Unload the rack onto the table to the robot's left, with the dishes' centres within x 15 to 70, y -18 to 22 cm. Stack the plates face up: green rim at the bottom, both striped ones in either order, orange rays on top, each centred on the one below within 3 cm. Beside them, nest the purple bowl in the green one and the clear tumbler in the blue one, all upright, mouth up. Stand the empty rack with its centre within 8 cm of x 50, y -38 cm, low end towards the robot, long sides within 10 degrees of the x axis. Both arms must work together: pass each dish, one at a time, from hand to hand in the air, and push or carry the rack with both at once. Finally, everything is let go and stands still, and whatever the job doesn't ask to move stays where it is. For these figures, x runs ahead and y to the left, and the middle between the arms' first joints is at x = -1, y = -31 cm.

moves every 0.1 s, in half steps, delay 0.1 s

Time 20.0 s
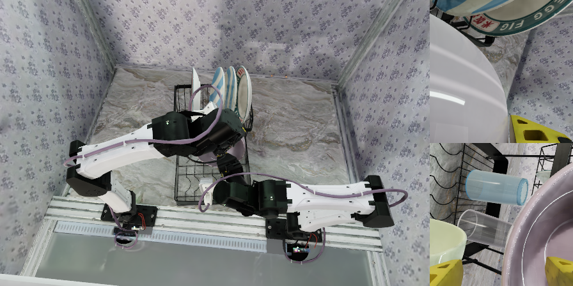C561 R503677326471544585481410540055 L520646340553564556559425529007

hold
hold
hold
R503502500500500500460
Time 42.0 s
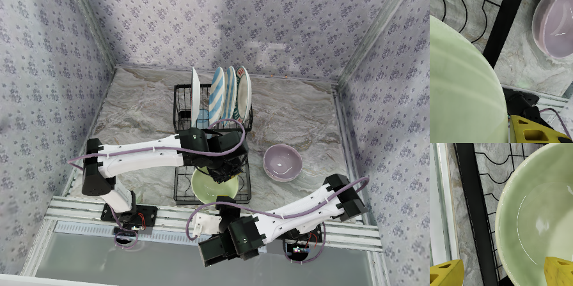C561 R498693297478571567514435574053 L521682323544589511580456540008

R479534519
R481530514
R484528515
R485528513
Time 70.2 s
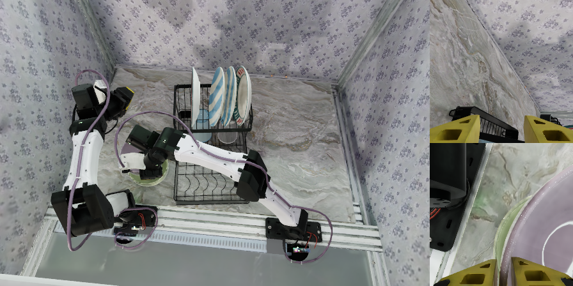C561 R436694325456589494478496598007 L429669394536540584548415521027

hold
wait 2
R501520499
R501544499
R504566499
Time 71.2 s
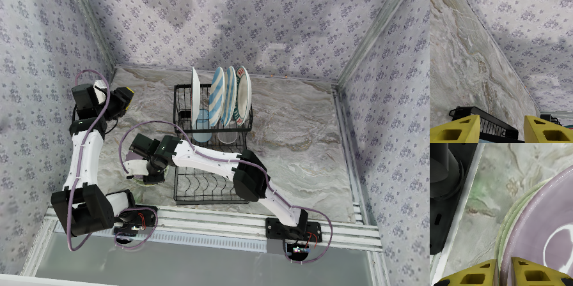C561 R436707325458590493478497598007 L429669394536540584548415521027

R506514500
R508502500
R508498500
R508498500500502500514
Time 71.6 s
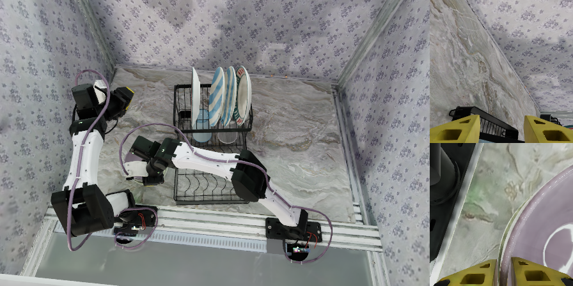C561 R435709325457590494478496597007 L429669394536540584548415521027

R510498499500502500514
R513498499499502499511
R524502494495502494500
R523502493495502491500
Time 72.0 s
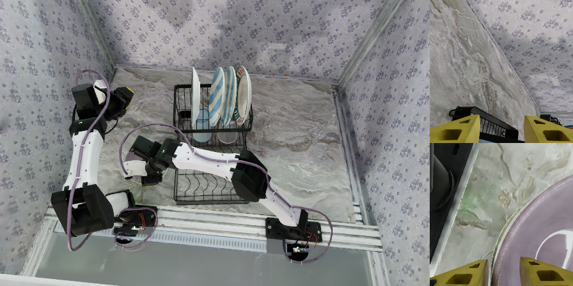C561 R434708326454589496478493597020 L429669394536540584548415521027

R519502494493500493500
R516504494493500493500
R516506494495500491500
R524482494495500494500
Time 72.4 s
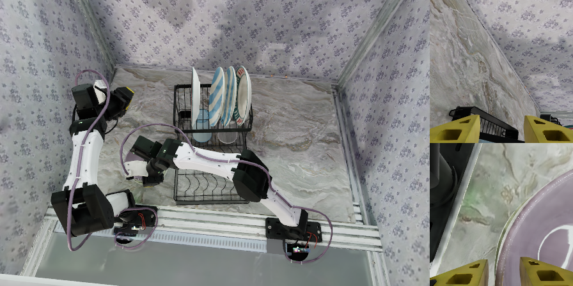C561 R435708325456589495478494597020 L429669394536540584548415521027

R531456499
R534424508504512504511
R536404516511522509511
R535406525518534511506
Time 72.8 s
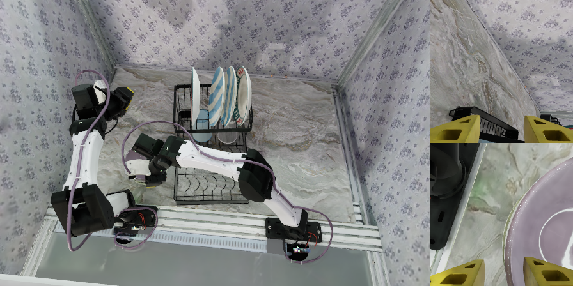C561 R439701325456589496479494598027 L429669394536540584548415521027

R535420530522544510500
R533440535522550510500
R529446536522552513500
R526444536523552517500
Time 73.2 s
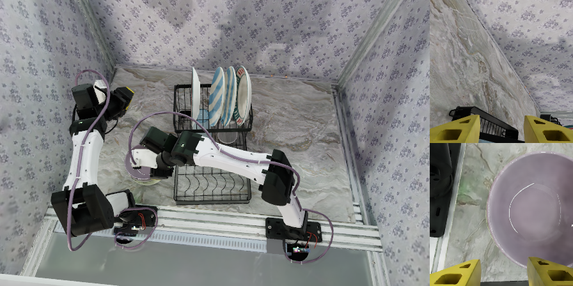C561 R447686328452587512497484599030 L429669394536540584548415521027

R528436537526552523500
R532432539527554524500
R536430540527554527500
R537432542528556529500
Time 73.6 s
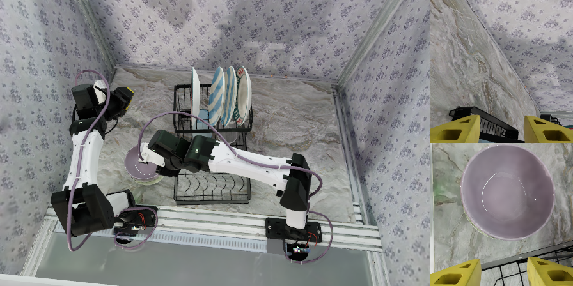C561 R455676331452580534523474594030 L429669394536540584548415521027

R543438542527556530500
R547440541527556530500
R551442543527556530500
R556442541528554531500
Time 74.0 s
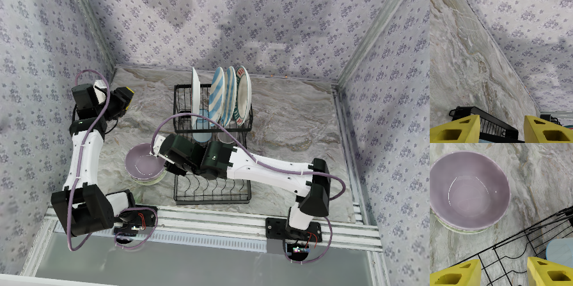C561 R463669335454572552543468584030 L429669394536540584548415521027

R560442540528554531500
R566444538529554533500
R567444537529556533500
R572448535529556533500
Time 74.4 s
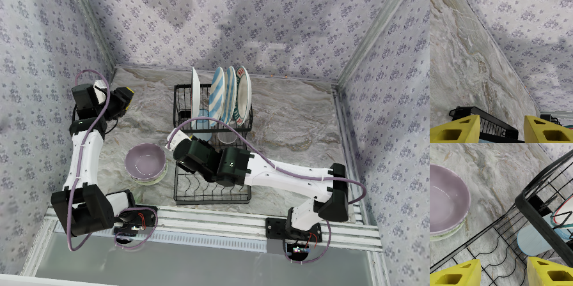C561 R476661339461559571566465566030 L429669394536540584548415521027

R573450534529556533500
R579454532531554534500
R582456529532554533500
R585456523532554533500
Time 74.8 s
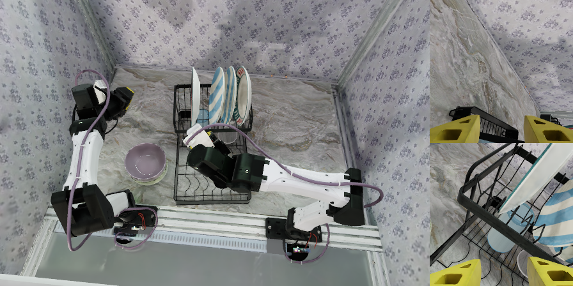C561 R489655343473546585583467545030 L429669394536540584548415521027

R585454521532554533500
R587458516534554532500
R587462514534552532500
R563472511527540524500
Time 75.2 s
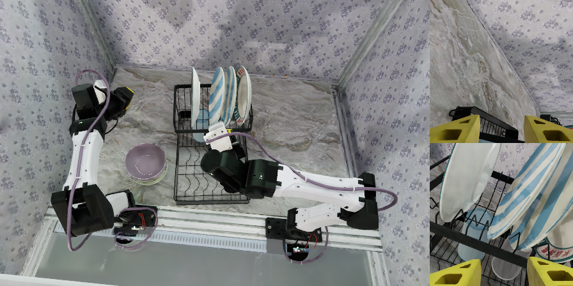C561 R503649345487532594594473522030 L429669394536540584548415521027

R556474509526536523500
R549478507523534520500
R548482506522534518500
R542482505520530517500
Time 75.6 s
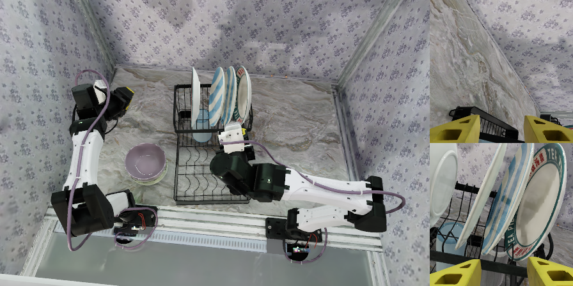C561 R511647346497523597597478508030 L429669394536540584548415521027

R532488512516524512500
R524492518512520511500
R517494519509516508500
R514496522510516505500
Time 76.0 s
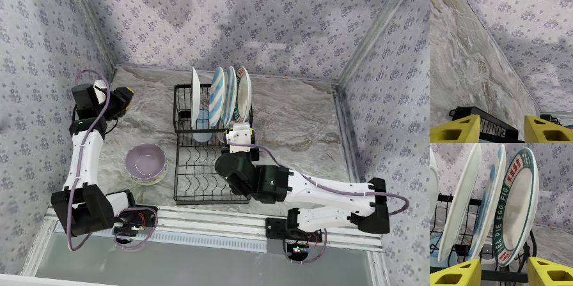C561 R515645347503518598599485500030 L429669394536540584548415521027

R514498522508514503500
R513498521507512502500
R513498521507512502500
R508498515507510502500
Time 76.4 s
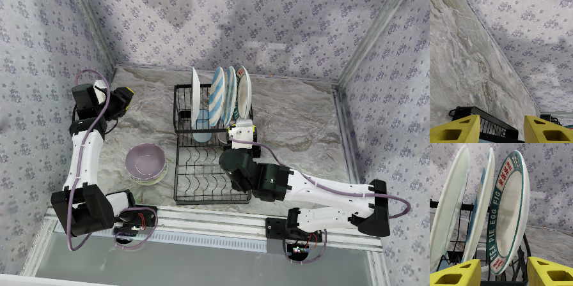C561 R517644350506515599599486496030 L429669394536540584548415521027

R501502510504508502500
R498502507503506500500
R500504506503506500500
R500504506503506500500
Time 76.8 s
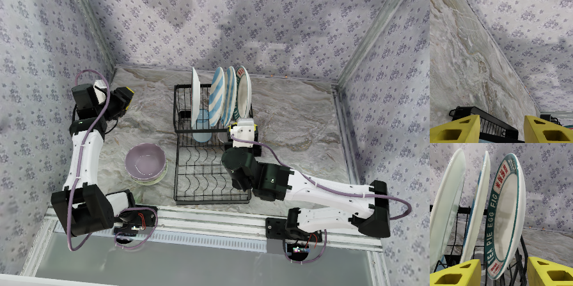C561 R518644350507515599599487495030 L429669394536540584548415521027

R501504507503506500500
R501504507501506499500
R501506504500506497500
R499506501
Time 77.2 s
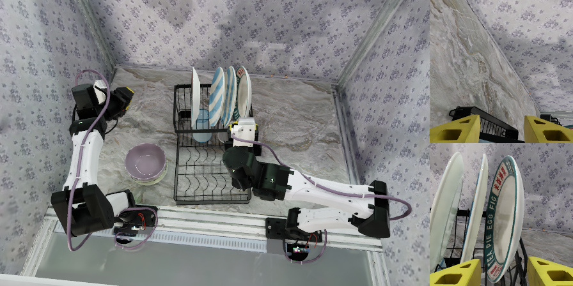C561 R518643351508514599599488494030 L429669394536540584548415521027

R496506501
R496504501
hold
hold
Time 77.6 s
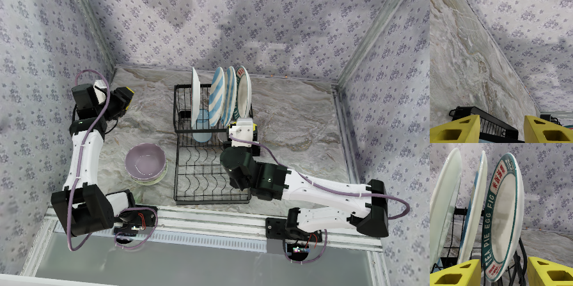C561 R518644351510514599599486492030 L429669394536540584548415521027

hold
hold
R507500517500508500500 L515484487505504493539
R515500535500516503500 L529468472509508484539
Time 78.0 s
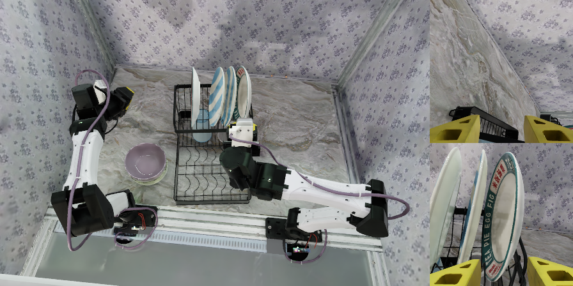C561 R518645351510514599599486492030 L429669394536540584547414521037

R518498548500522503500 L544450456516512475521
R518494548502522506500 L556438442519518470500
R516492539502518506500 L556444445519518470500
R516492536502516506500 L556448445517520468500
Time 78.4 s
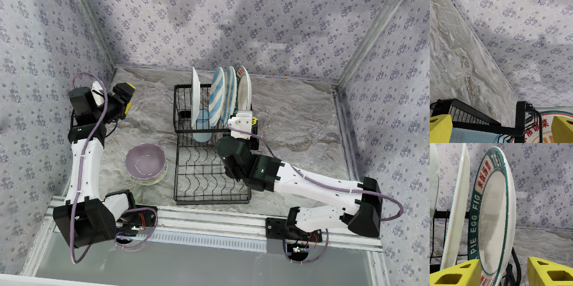C561 R521647360523515596597484480030 L433660388542529586538408512066

R515488538502516509500 L557452441515522468500
R512488535504514510500 L556452442513524470500
R511492533504514507500 L555446438514526471500
R512496532504512504500 L555448435514528471500
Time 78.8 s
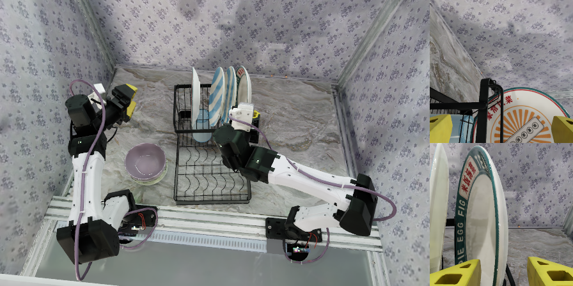C561 R523647366530515594595485472030 L440651380551515584526403501067

R509494532504512504500 L553454434513528472500
R506488522504508507500 L552454429513530472500
R499484511504504507500 L551454428511532474500
R498484504504500507500 L550454426511532474500
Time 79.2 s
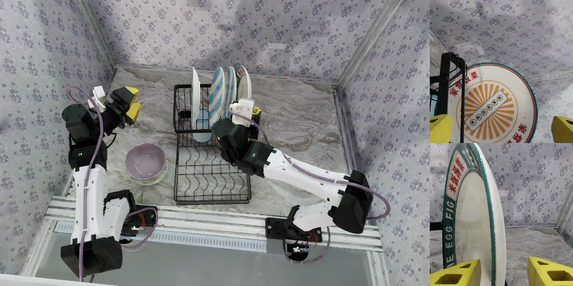C561 R525647369535515592593486467030 L446642369561501579513401491067

R497490503 L548456422511532477500
R497494503 L546458419510534478500
R499494501 L543458416508534479500
R499494501 L532472440504526486500
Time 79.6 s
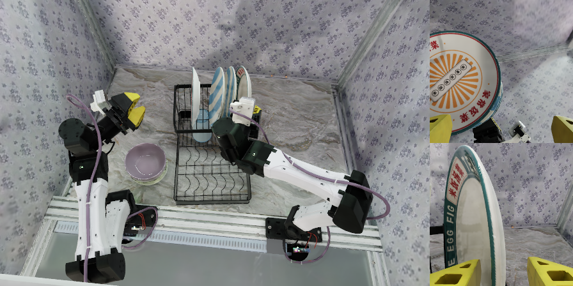C561 R525646369535514592593486466030 L451634358570489571502402483067

R499494501 L527480444501524486500
R499494501 L529482439499526487500
R499496501501500501470 L523488450500520492500
R499500501501500501470 L516496467500516494500
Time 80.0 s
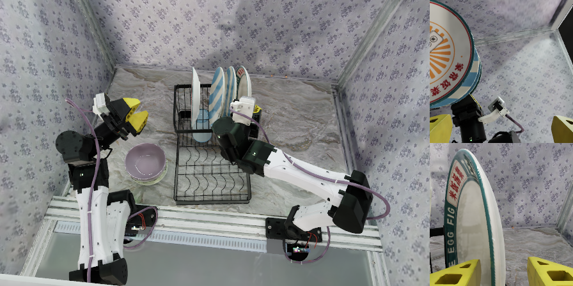C561 R525646370535514593593488467011 L455628348577482561494402479067

R499500501501500501489 L509508486496510496500
R503500500501502499494 L506512495495506497500
R503500500500502500494 L504514499496504498500
R503500500500502500494 L504514499
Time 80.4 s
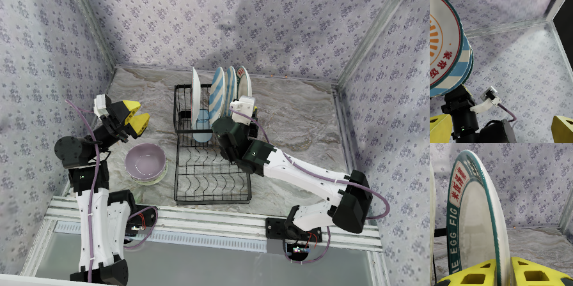C561 R525646370535514593594488467007 L456627347579481559492403479067

L503512497
L503508497
R506472500
R510444499
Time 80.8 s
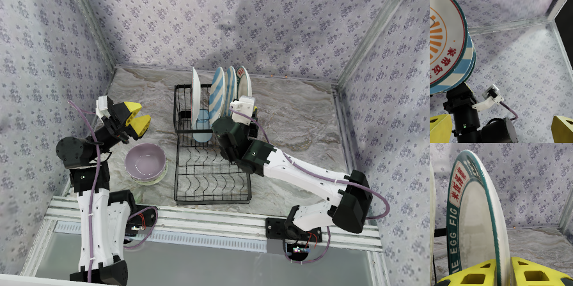C561 R525646370535515593593487467007 L457629346579481558491402481067

R514416501
R519394497
R517400495505500506494
R514404495504498504494
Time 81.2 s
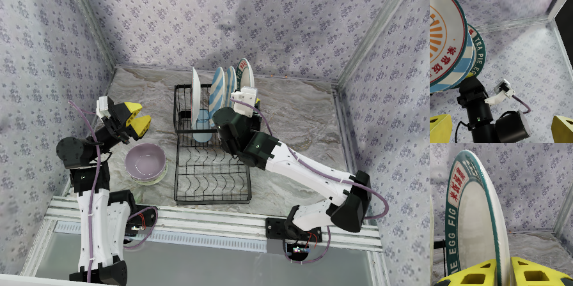C561 R526634371536515592593487466007 L457629346579481558491402481067

R514408495
R513412497
R516408491504496504494
R518408487505496503494
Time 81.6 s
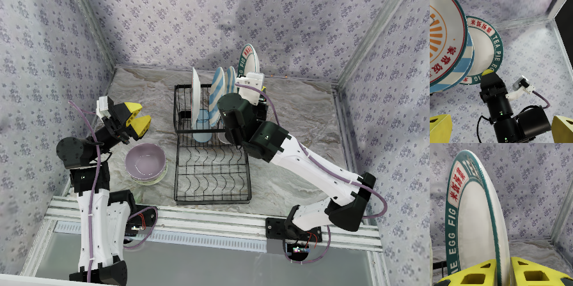C561 R528623371536514592593487466007 L457629346579481558491402481067

R516416488505494503494
R521414473510488505494
R526416460515482505494
R531408448519476510494
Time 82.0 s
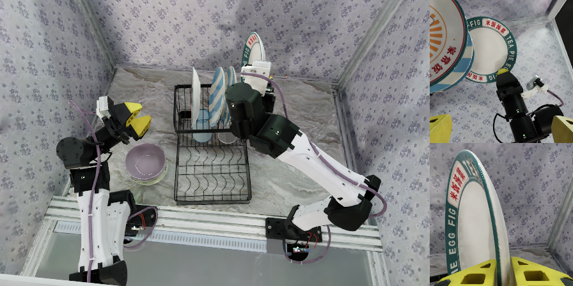C561 R529614370535513593593482468007 L457629346579481558491402480067

R541390434527476521494
R542378427528476529494
R538382429528476531494
R524412449523480525494
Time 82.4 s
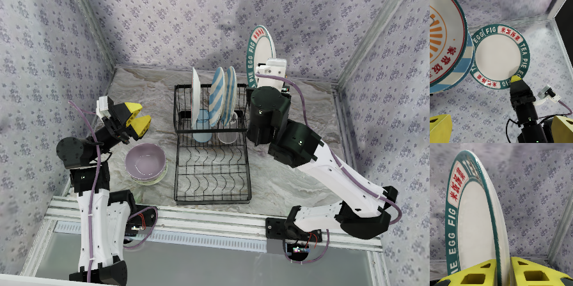C561 R535603361527507596596486474007 L457629346579481558491402480067

R517408447519476534494
R515400439519474545494
R515406441516474545494
R496428453511470549494
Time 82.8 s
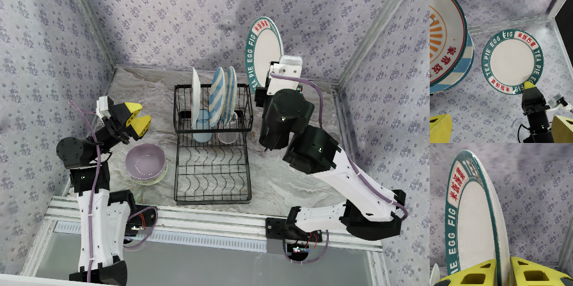C561 R536591353517504598598499483007 L457629346579481558491402480067

R475456466506468546494
R439478474502460544494
R410494483496454544494
R421500490497460535494
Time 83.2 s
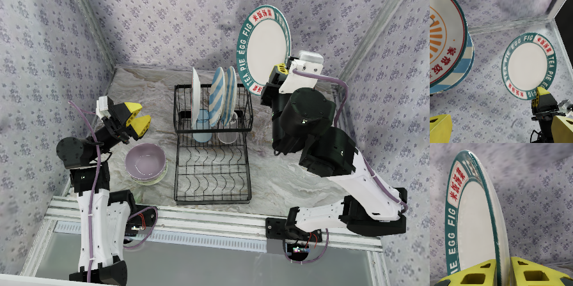C561 R533587350507505600599515492007 L457629346579481558491402480067

R415508492494460535494
R418510490492460536494
R421504487492462542494
R418506490489464545494
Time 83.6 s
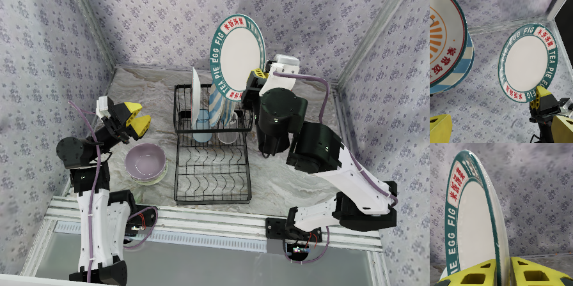C561 R522592351495511599598520503007 L457629346579481558491402480067

R415510492486466545494
R417512494485468546494
R422514497483472547494
R434510498482476546494
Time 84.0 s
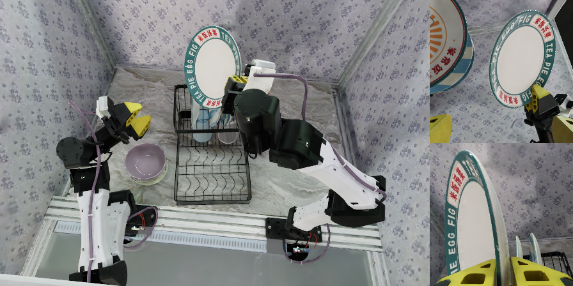C561 R508601353481520596595530513007 L457629346579481558491402480067

R446500497485482546494
R458490498488486543494
R473478497492490542494
R483470499493492541494
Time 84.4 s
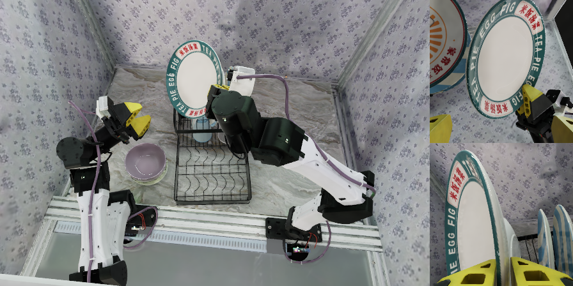C561 R500609354473529592592537515007 L457629346579481558491402480067

R487464501496494538494
R489460499498496537494
R489460499499496535494
R489462499499496535494
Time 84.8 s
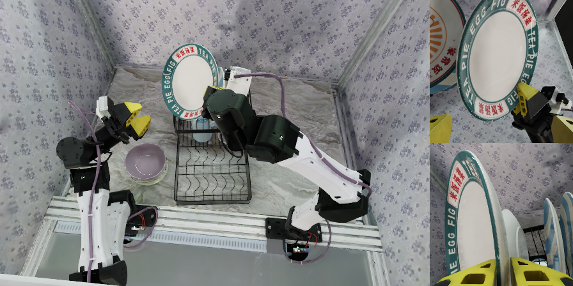C561 R498611356471532590590542513007 L457629346579481558491402480067

R490462501499496535494
R490462501501496534494
R490458498501498531494
R492456497503498530494
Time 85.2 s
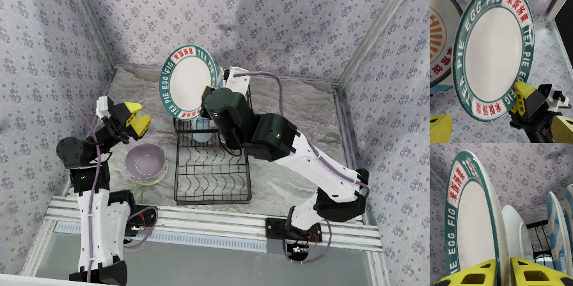C561 R498612357470534589588546512007 L457629346579481558491402480067

R493452495504498529494
R498450494507496529494
R502444493507496529494
R502444493507498529494
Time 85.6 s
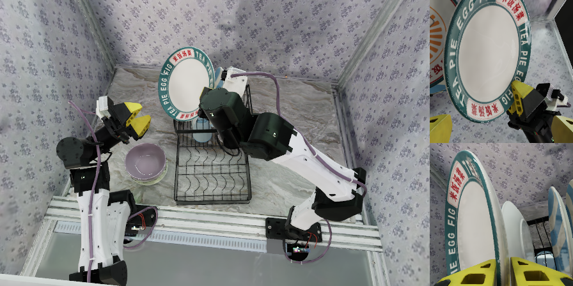C561 R496614357470535589588546512007 L457629346579481558491402480067

R503444495507498529494
R503448495508500525494
R502460496507500520494
R504468496506498516494
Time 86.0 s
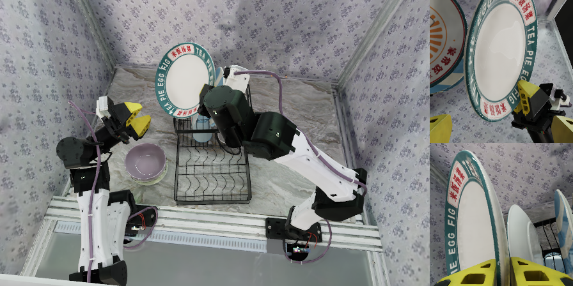C561 R496610357468532589585552512007 L457629346579481558491402480067

R506474495505498512494
R506480495504498507494
R504490496
hold
